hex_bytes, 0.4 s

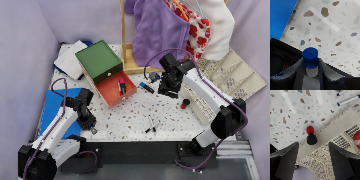R 202 801 429, -8 98 18, 25 -15 96, 64. L -228 892 267, -7 99 8, 79 1 62, 26. Camera 973, 1 88 48, 100 -1 0

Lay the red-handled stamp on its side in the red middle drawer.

5A27DB87E8E576B5A2315800800800800800800FFB
